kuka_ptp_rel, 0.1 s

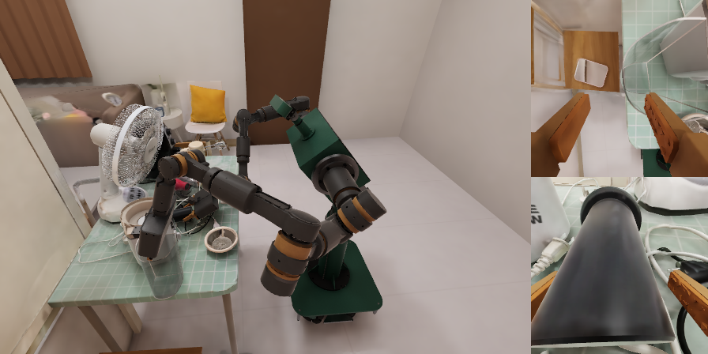R joints 33 113 131 66 30 -62 -52, 731 63 45, 87 12 -49, 14 -99 -1, 72. L joints -82 49 28 -87 -109 78 -37, 724 438 248, 35 -2 -94, -6 -100 0, 37. Base. Head 8 52. Camera 458 930 808, -7 -82 -56, -100 8 0

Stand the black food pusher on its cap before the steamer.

R: GRIP(70.6)
L: GRIP(35.7)
